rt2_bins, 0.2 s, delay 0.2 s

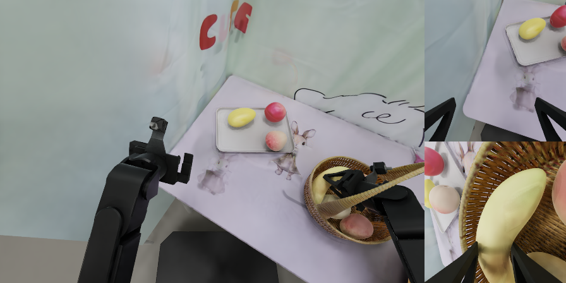R 401 -340 78, 54 34 -77, -51 -60 -62, 39. L 433 133 210, 69 -18 -71, -25 -97 0, 99. Base. Camera 218 24 648, 50 0 -87, 0 -100 0

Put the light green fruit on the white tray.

0 130 127 132 128 125 128 196 128 128 128 128 128 128 3 128 128 128
